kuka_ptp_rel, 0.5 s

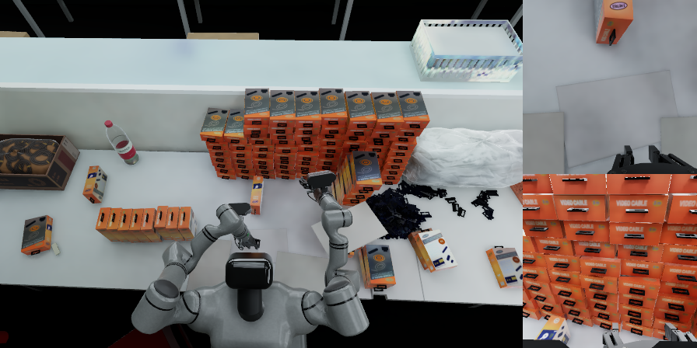R joints 29 120 -68 -107 -162 -78 174, 521 -223 277, 80 13 -59, 15 -99 -1, 66. L joints -48 -122 104 87 143 102 -228, 289 19 116, 1 -20 -98, -15 -97 20, 27. Camera -129 -41 1372, 52 2 -85, 1 -100 -2

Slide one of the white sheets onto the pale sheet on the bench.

L: PTP_REL {A1 -1.48, A2 -2.02, A3 10.36, A4 -5.14, A5 -1.55, A6 -8.85, A7 -7.15}
L: GRIP(26.4)
